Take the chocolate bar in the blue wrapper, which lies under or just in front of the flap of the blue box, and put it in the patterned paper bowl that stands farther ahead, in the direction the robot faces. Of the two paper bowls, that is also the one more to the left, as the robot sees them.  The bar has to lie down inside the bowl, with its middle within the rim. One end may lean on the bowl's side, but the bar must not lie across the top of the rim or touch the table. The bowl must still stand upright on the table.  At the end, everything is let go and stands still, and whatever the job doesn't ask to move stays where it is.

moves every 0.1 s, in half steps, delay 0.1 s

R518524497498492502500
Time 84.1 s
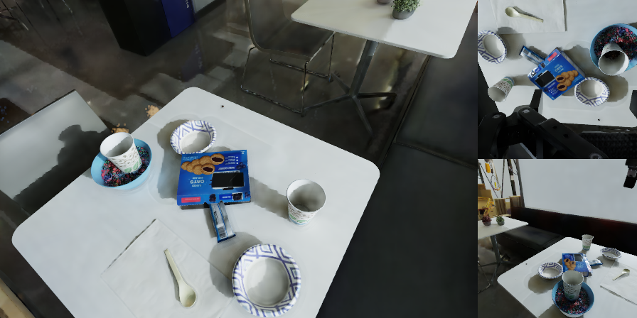C553 R405540327530596500430522568088e357473210

R536546495498482504500
R540550496498482504500
R550562494498478506495
R554568494498474506495
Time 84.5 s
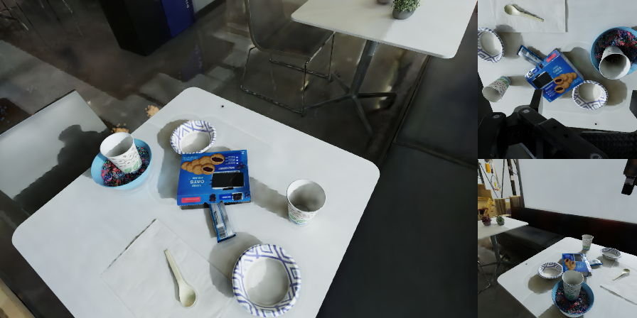C553 R409546326527596500426521563087e358472211

R560574492498470506500
R550560494498476504500
R550562492498474504500
R550564494498472504500
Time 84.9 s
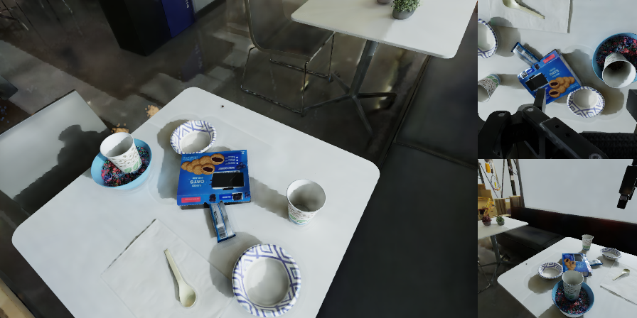C553 R417556325523597501418519554083e362471213

R558572494498468504500
R546560494498474502500
R548564494496474504495
R550566496496472504495
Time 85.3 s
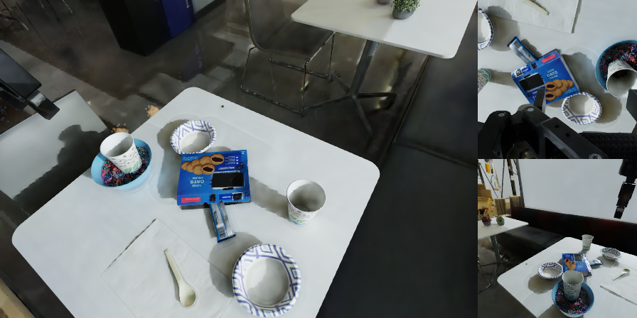C553 R424565324520598503412517544082e366469216

R558572494498470504500
R550560496498476504500
R552562494498474504500
R556564494498472504500
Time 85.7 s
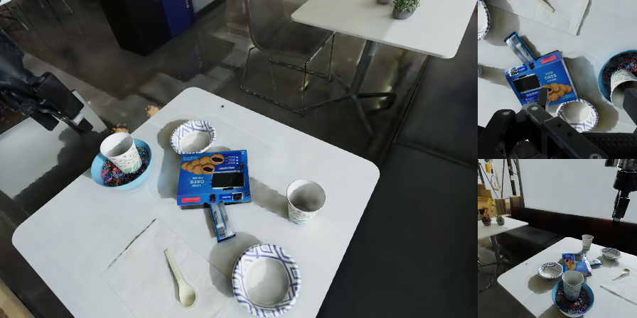C553 R431574324516599503407515533078e371467221

R562572492498470504500
R552560494498476504500
R554564494496476504495
R558566494496474504495
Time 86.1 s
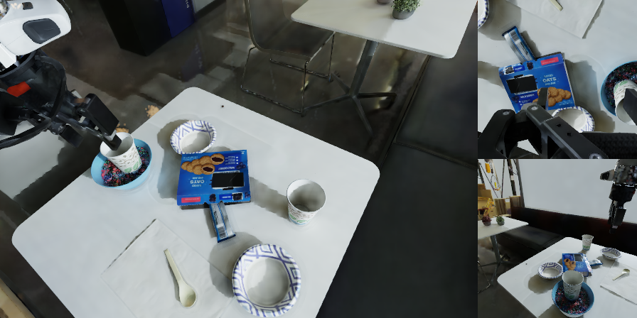C553 R437583322513599504403511521077e377465227

R566572493496470504500
R558560494498476502500
R562562496496476502500
R564564498496474502500
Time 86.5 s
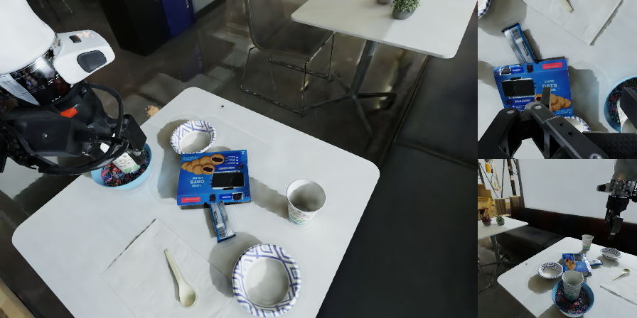C553 R444593321509600504401509510073e384464235

R570570499496470504500
R562558500496476502500
R564562500498476504495
R564566502498474506495
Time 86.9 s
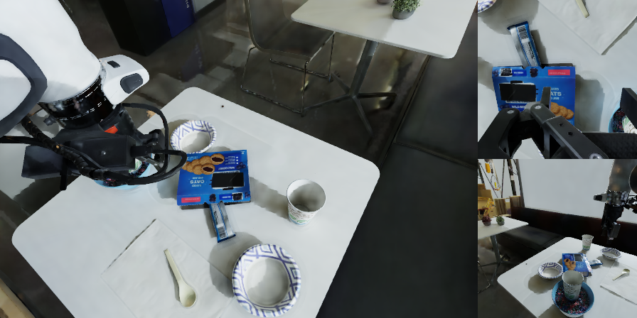C553 R452602320507600502400507497072e392465244

R568572501498472506500
R558560502498478506500
R560564502498480504500
R560568502500480504500
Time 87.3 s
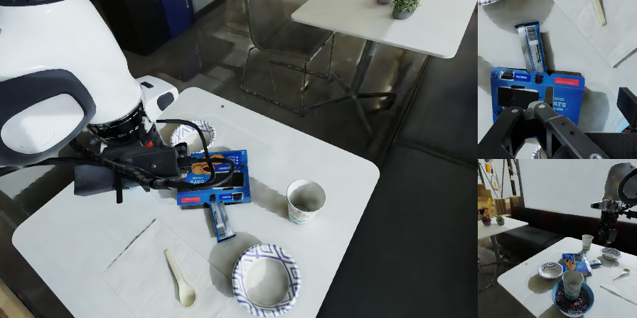C553 R459611318504600501401504485068e399468253

R564576502500478504500
R554560502500484504500
R554566502500486504500
R556570502500488502500
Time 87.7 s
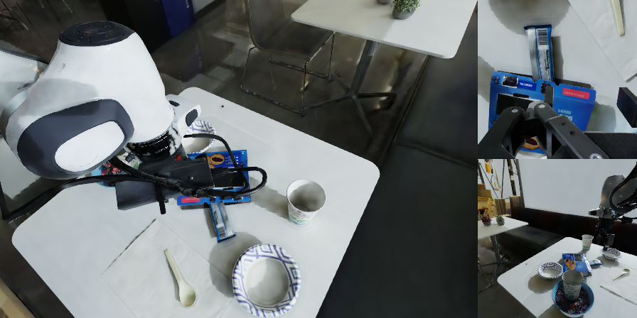C553 R465621317501600500403501477068e407472261

R558578502502488502500
R558584502502490502500
R552582504502494502500
R546574508
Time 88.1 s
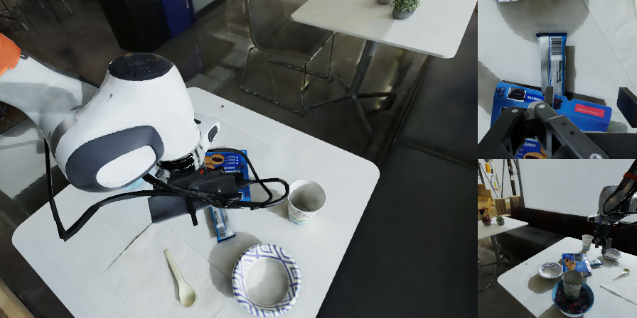C553 R472631316500600499404500472068e415478268

R538562509
R530546511
R526536511
R522528511
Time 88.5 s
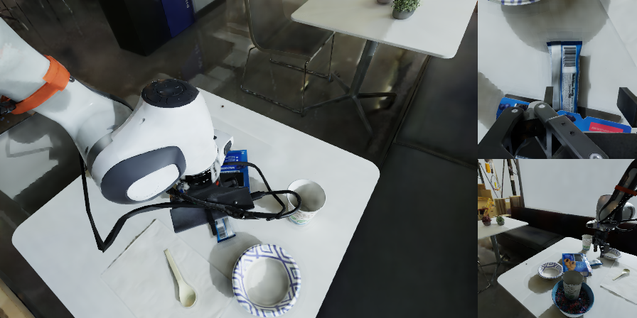C553 R476640316500600498404499472068e421484273

R520522509
R518520507
R516520507
R516520507
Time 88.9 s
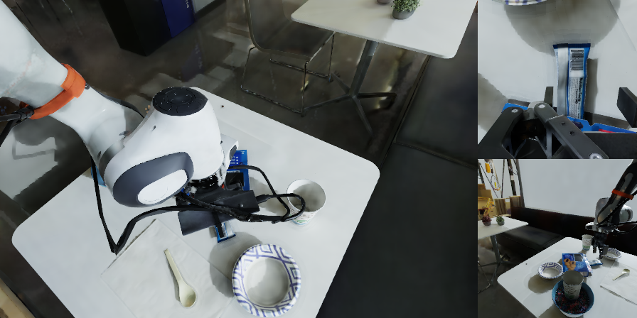C553 R478643316500600498404499472068e423486274

R516520507
R514514507
R510510506
R508504506
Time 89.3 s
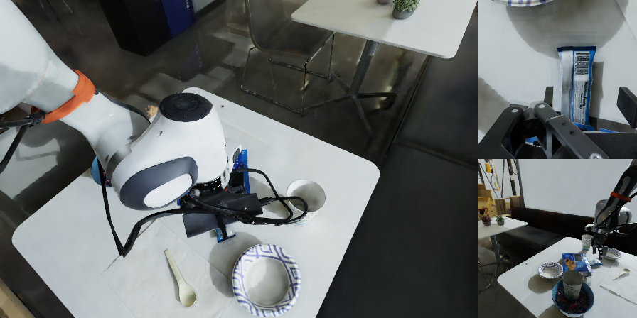C553 R480645316500600498404499472068e425488275

R506502506
R506500506
R506500506
R504500504
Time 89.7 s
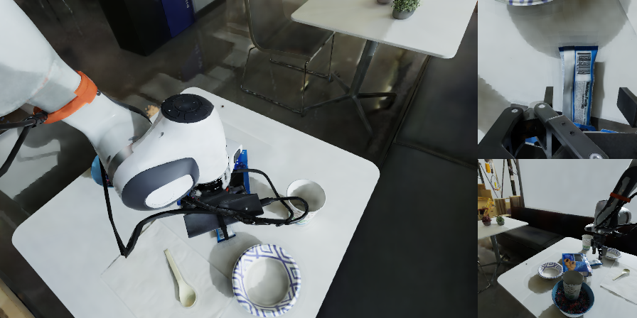C553 R480645316500600499404500471068e425488275

R504502502
hold
hold
hold
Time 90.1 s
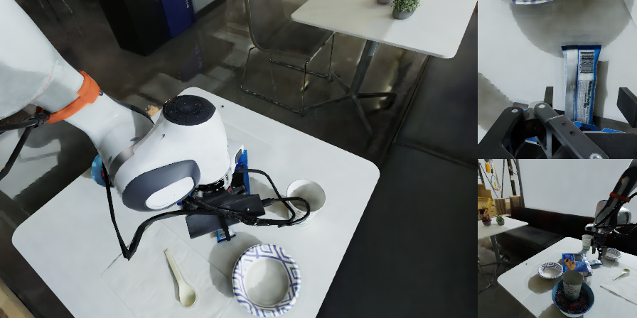C553 R480645317500600500404500471068e426489275

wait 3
R498518500
R498536500500498500500
R498538500
R498544500
R500542500
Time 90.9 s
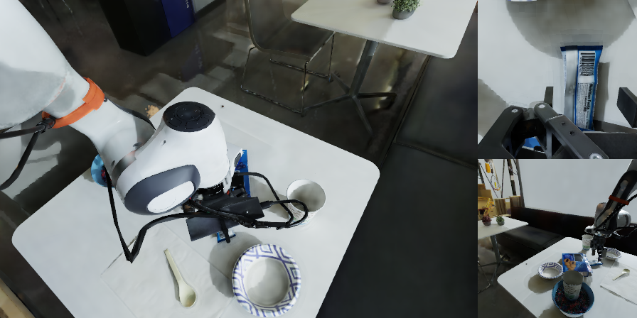C553 R480650317500600500404500471068e428491276

R502538502
R502530502
R502524502
R502520502
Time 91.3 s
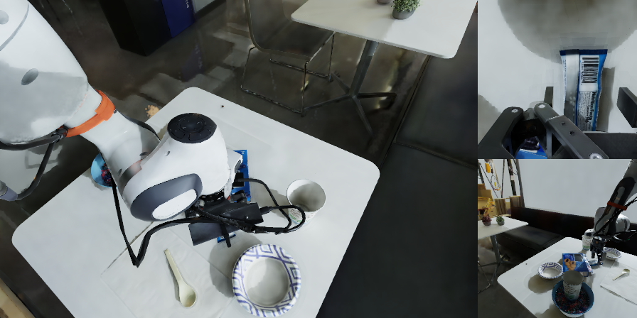C553 R480655317500600500404500470068e430495278

R502520502
R502520500
R502520500
R502518500
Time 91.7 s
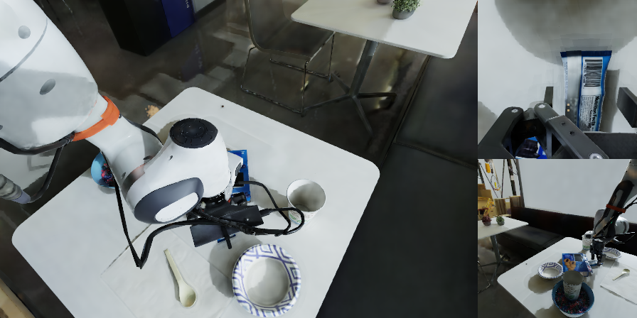C553 R480657317500600500404500471068e431497279

R502512500
R502508500
hold
hold
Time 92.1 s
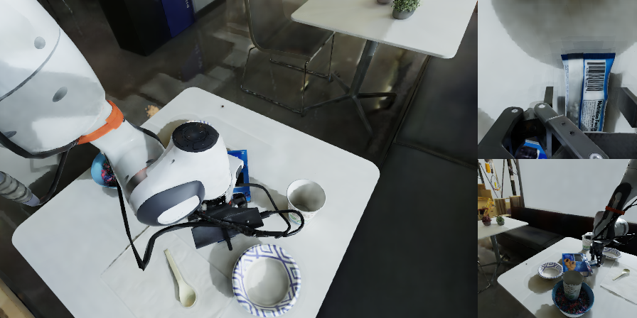C553 R480659317500600500404500471068e432498280

hold
hold
R500500500500498500460
R500500500500498500460
R500500500500500500460
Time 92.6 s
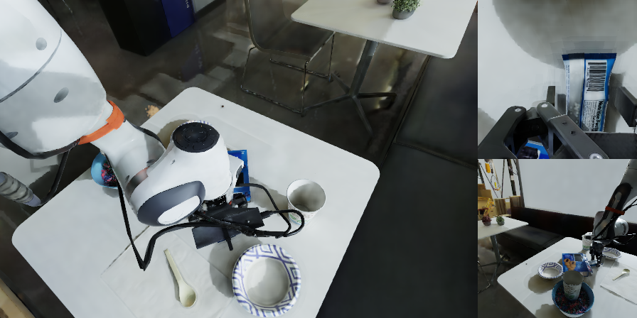C553 R480659317500600500405500470054e432498280

R500500500500500500460
R500500500500500500460
R500500500500500500460
R500500500500500500460
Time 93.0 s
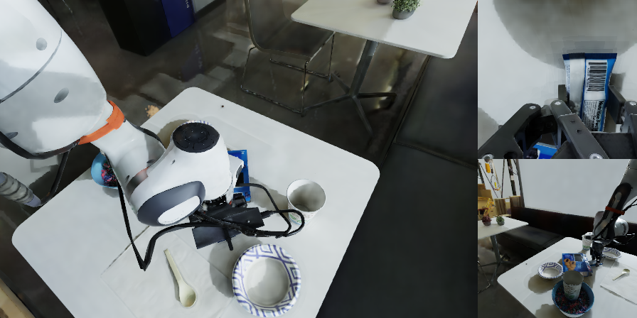C553 R480659317500600500405500470045e432498280

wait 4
R498494498494500498490
R498490496490500498490
R495484484486500495490
R489480470482500495490
R478478443478502495490
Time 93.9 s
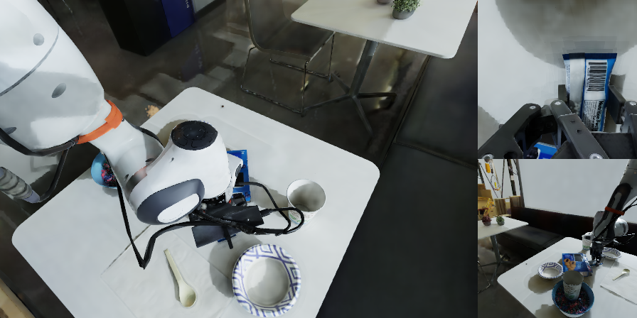C553 R480659317502600498405501469045e430498282

R467474419474502495490
R465462411468504493490
R467452415464504493490
R473418429468504493490
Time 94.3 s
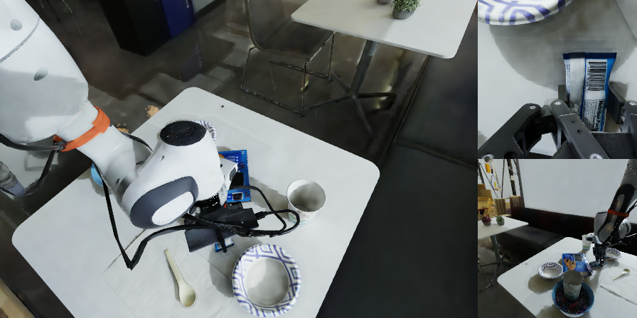C553 R478658307506599486405501469045e424496285

R478388445474504495490
R477366479484504497490
R472354507490506500490
R464386539494506500490
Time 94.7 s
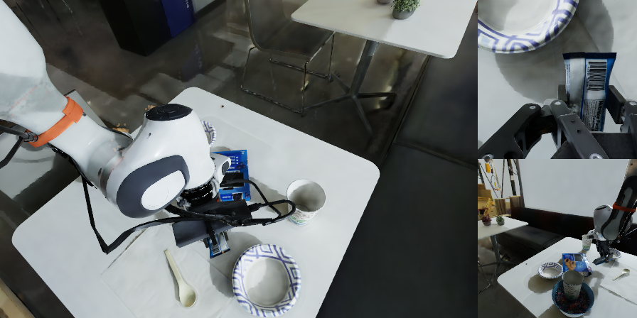C553 R478645304509597476405501468045e415489285

R458422560496506500490
R457456572
R468478555494504500490
R474486561494504500490
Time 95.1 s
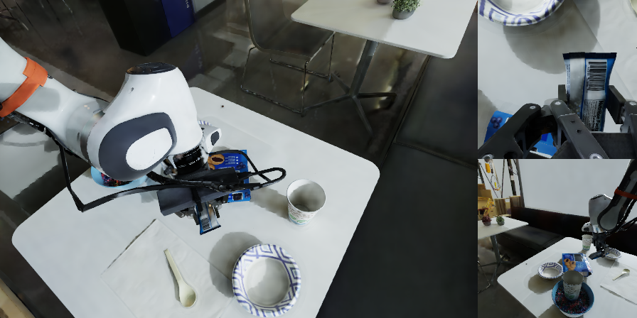C553 R473636315508597477405501468045e409484281

R479490567494504500490
R479492579494506500490
R483494567494506500490
R481496571494506500490
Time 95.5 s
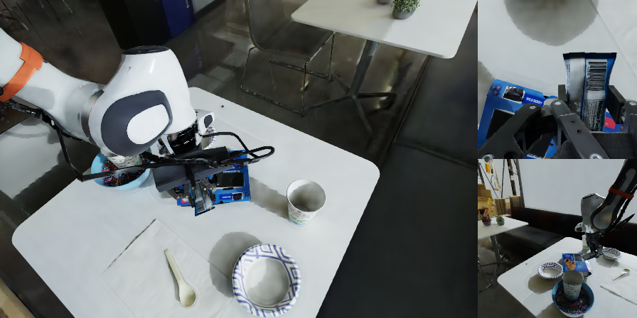C553 R470636326509597477405501467045e408485284

R479498575494506500490
R477496585494506500490
R479496569494506500490
R479496573494508500490
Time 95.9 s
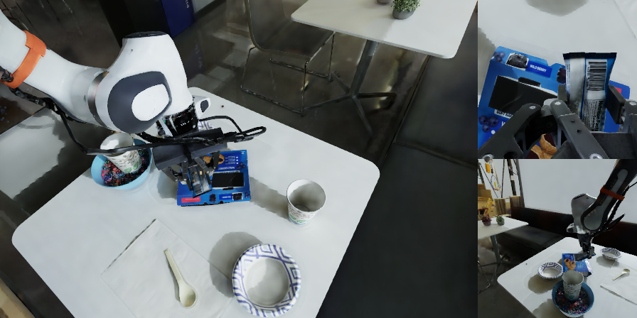C553 R467636337509597477406501467045e407489288

R479496577494508500490
R477496587494508500490
R479496571494506500490
R479498573494506500490
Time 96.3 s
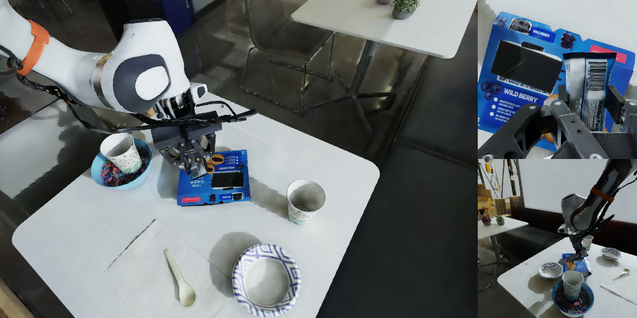C553 R464636349509597477406501467045e407492292

R479498577494506500490
R477496587494508500490
R479496571494508500490
R479498575494508500490
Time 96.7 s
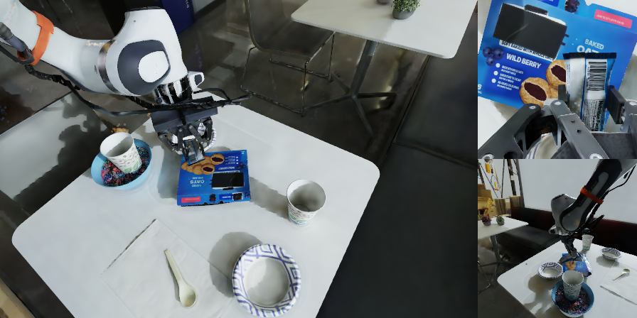C553 R462636360509597477406501467045e406497297

R479498579494506500490
R477498589494506500490
R479498573494506500490
R479506569494506500490
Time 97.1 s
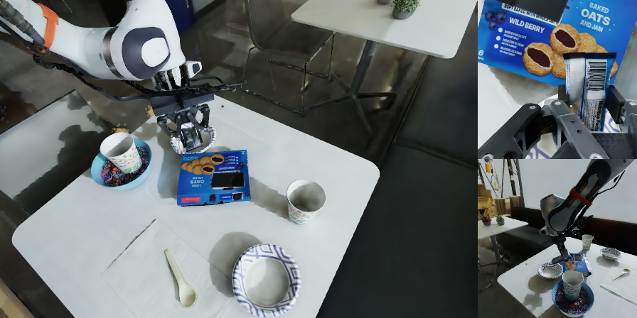C553 R459636372509597476405500467045e406503301

R482514561494506500490
R484518557494506500490
R484516553494506498490
R486512542494506498490
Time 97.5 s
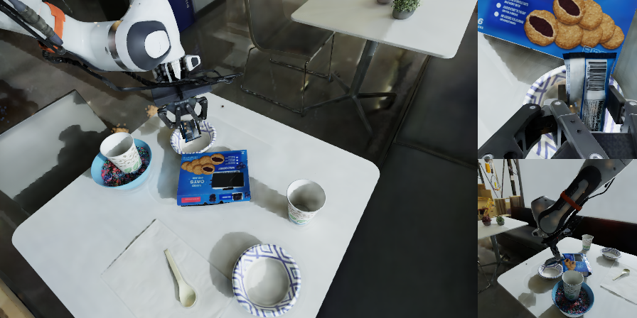C553 R457638380508597476406500467045e406510305

R489514528494506498490
R489514516494506500490
R492516506494506500490
R490514502496506500490
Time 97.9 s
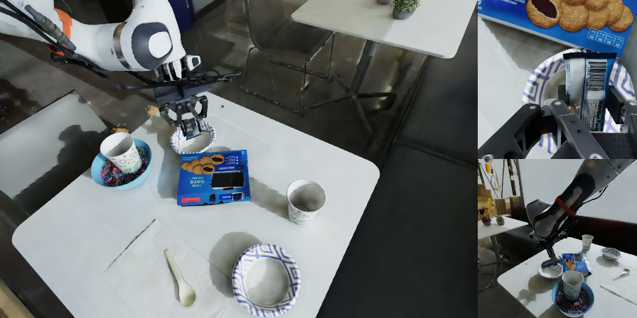C553 R457642384509597476406500467045e406515307

R490514502496506500490
R490512502496506500490
R492512504496506500490
R492506504498506500490
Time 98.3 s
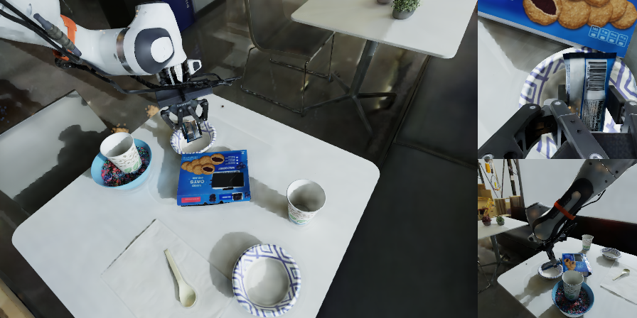C553 R457644383509596475406500467045e407517308

R492502502498506500490
R492496502498506500490
R492494502498506500490
R492494502498506500490
